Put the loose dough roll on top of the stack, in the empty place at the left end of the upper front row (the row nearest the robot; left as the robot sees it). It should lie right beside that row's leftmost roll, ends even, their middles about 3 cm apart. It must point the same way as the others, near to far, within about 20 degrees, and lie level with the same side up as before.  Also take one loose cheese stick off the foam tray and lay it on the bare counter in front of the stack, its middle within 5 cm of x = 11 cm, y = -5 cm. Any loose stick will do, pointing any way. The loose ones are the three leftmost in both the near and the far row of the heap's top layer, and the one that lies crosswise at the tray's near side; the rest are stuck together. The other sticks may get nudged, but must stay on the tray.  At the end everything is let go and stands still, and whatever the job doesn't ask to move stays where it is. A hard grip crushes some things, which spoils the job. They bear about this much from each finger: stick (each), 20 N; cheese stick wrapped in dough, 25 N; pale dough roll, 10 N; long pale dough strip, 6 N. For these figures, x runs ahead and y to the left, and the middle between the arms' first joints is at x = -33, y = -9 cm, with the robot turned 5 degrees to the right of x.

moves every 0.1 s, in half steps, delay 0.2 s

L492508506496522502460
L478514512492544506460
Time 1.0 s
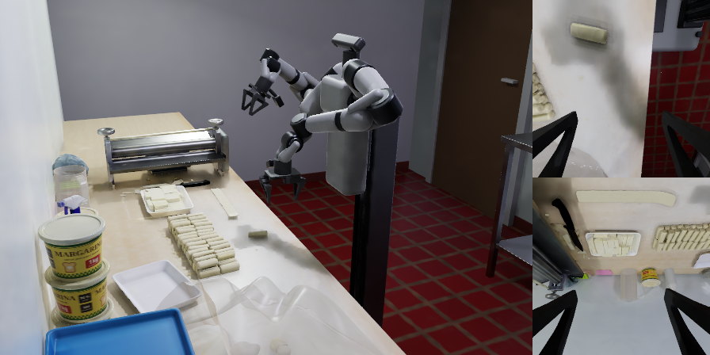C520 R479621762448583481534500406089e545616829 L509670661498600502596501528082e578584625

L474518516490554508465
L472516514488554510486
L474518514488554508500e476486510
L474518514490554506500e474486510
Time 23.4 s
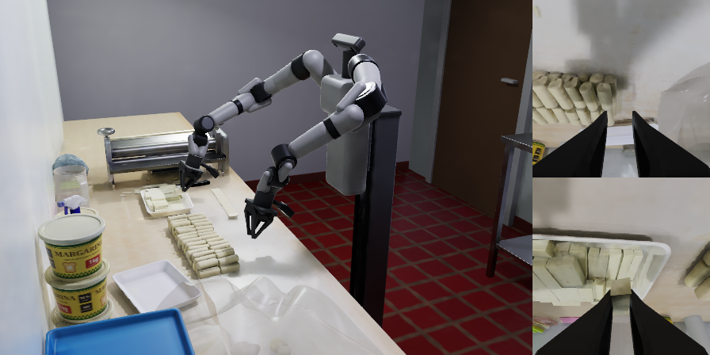C520 R425688729464591482543499410016e494607792 L486682619471594484545499411026e567581628

R597510415498492498500e510536506
R593508403498492498500e506550494
R591514397498492496500
R591514385496490496500
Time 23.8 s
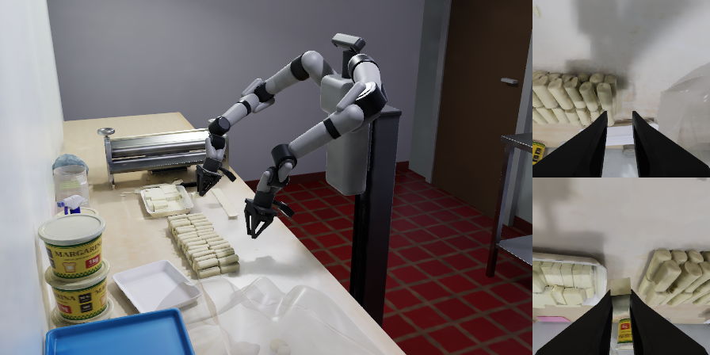C520 R439688716464591481547500412016e495610793 L486682619471594484545499411026e567581628

R591508377496490498500
R587506379496492498500e501564442
R587506381496492496500e507568436
R591512385496490496500
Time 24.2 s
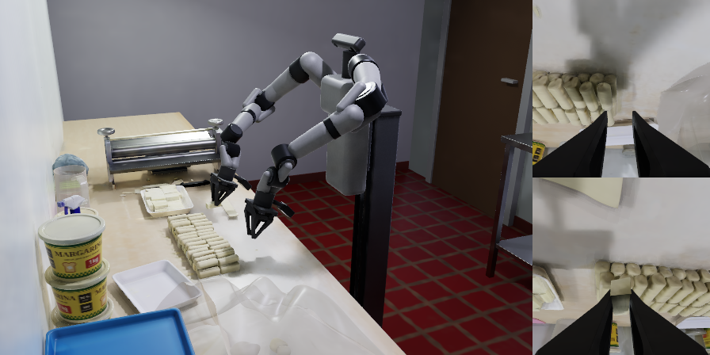C520 R455690695465592480552501414016e495618785 L486682619471594484545499411026e567581628

R573524403496490498500
R559538419496492498500
R534554452
R520562474e524546472
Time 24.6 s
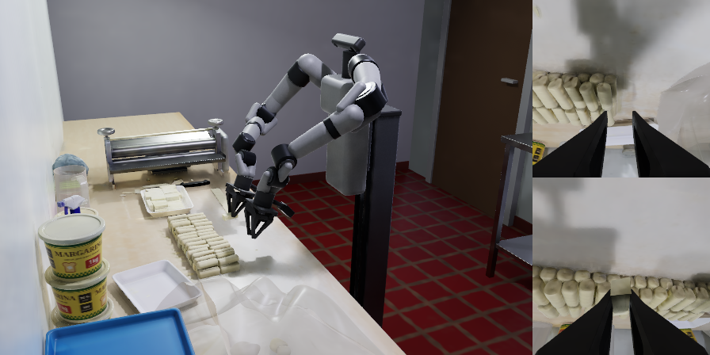C520 R469693676467591476557499418016e496628774 L486682619471594484545499411026e567581628

R512550486e520538482
R514540488
R510526488
R508520488
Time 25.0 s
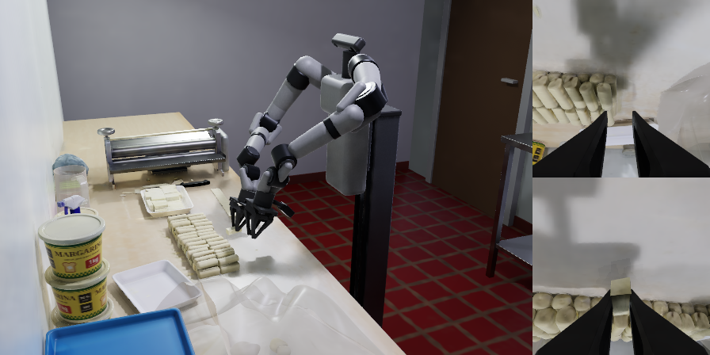C520 R471704675468592477557500418016e499634769 L486682619471594484545499411026e567581628

R510512490
R510506492
R508502490
R508502490
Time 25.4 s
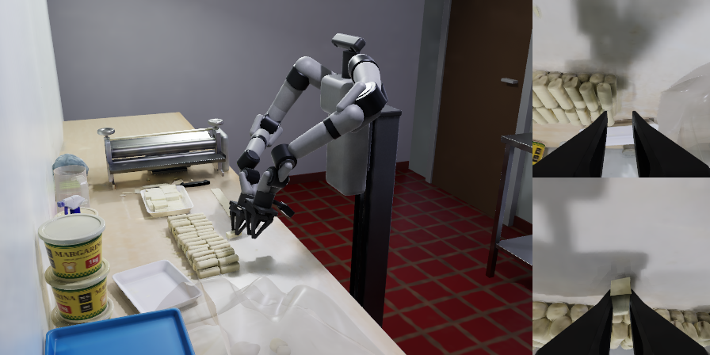C520 R470706674467592477557500418016e500635768 L486682619471594484545499411026e567581628

R508502490
R508502492
R506502496
R504502498
hold
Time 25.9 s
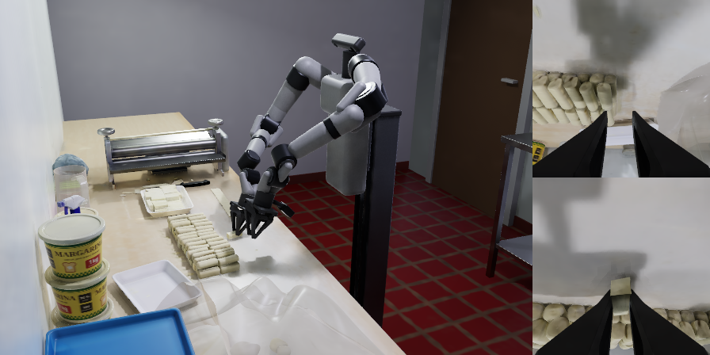C520 R471706674468592476557498418016e500635768 L486682619471594484545499411026e567581628

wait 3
R500498498500500500520
R500498498500500500520
R500498500500500500513
R500496502
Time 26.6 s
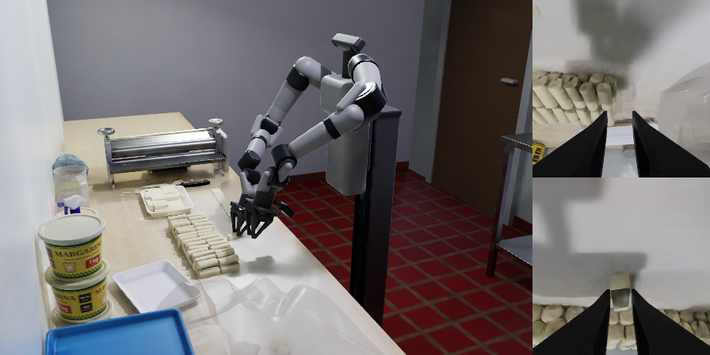C520 R471706673468592475557498418033e500635768 L486682619471594484545499411026e567581628

R498480502
R498464502
R502444510
R498434520
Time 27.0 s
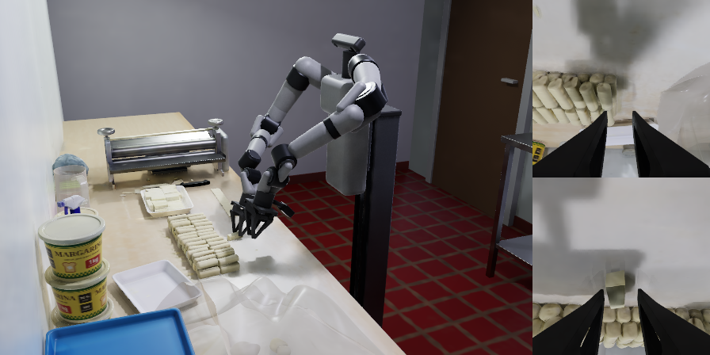C520 R474702672470592474558496418034e499634770 L486682619471594484545499411026e567581628

R500432534
R508436542
R510450544e500486544
R506460538e502492536
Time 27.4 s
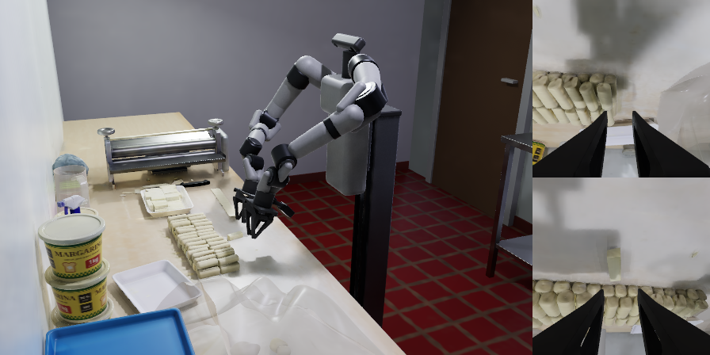C520 R476691676470592474558496419034e498631774 L486682619471594484545499411026e567581628

R500480524
R504500516
R500506510
R500506508
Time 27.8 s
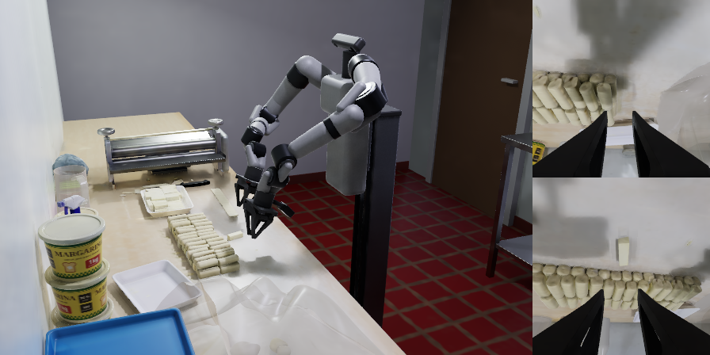C520 R476684679468591474557497418034e498629779 L486682619471594484545499411026e567581628

R502504508
R502504508
R500504506
R500502504
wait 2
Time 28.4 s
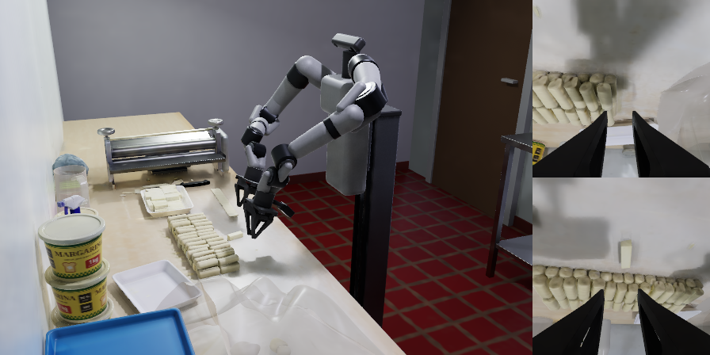C520 R476684680468591475557498418034e498629779 L486682619471594484545499411026e567581628

hold
hold
hold
hold
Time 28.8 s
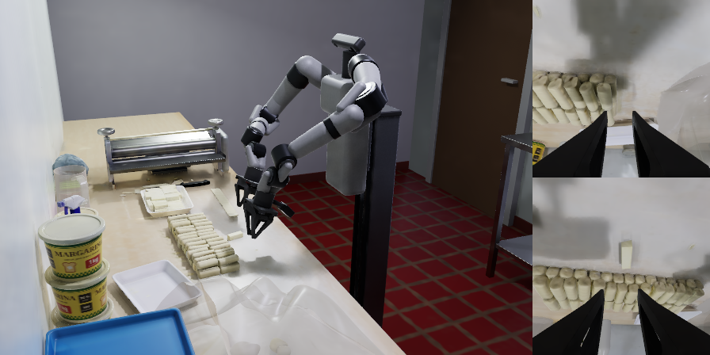C520 R476684680468591475557498418034e498629780 L486682619471594484545499411026e567581628

hold
hold
hold
hold
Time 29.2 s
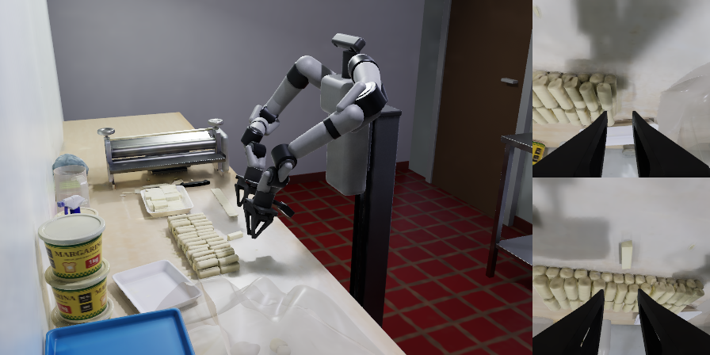C520 R476684680468591475557498418034e498629780 L486682619471594484545499411026e567581628

hold
hold
hold
hold
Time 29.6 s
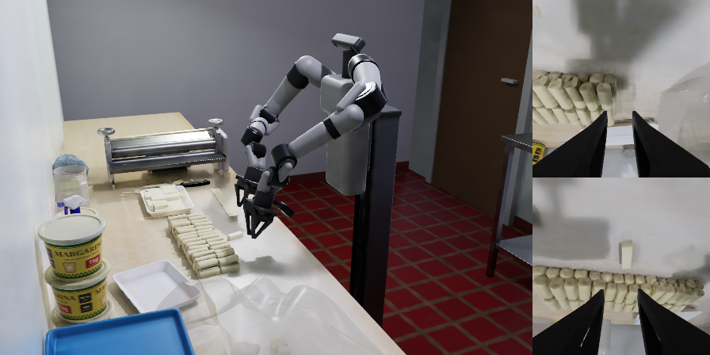C520 R476684680468591475557498418034e498629780 L486682619471594484545499411026e567581628

done
